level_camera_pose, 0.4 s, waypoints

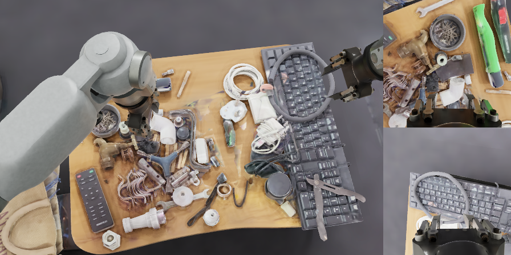R 274 857 436, -23 95 23, 28 29 -91, 43. L -83 934 387, 14 99 7, 25 -11 96, 50. Camera 1009, 0 93 37, 100 0 0
R569714359477595523528529409043 L479734347514599507525489596050

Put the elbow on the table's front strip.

R572714358477595523528529408044 L480735350514599507523489597050
